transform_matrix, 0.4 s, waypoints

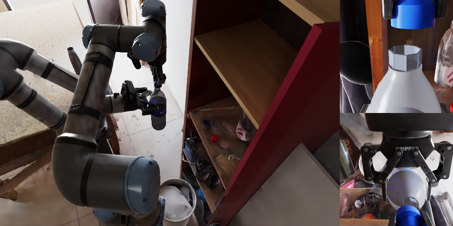R 324 61 514, -1 0 -100, 3 100 0, 31. L 332 65 405, 96 -3 -27, -3 -100 0, 75. Camera 113 -574 1194, 23 56 -80, 92 -39 0
right matrix: -0.999 0.032 -0.007 0.324 0.032 0.999 -0.003 0.061 0.007 -0.003 -1.000 0.514; gripper: 0.031
left matrix: 0.266 -0.034 0.963 0.332 -0.007 -0.999 -0.033 0.065 0.964 0.002 -0.266 0.405; gripper: 0.075

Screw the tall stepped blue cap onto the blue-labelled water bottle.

right matrix: -0.999 0.033 -0.005 0.322 0.033 0.999 -0.001 0.066 0.005 -0.001 -1.000 0.515; gripper: 0.000
left gripper: 0.035
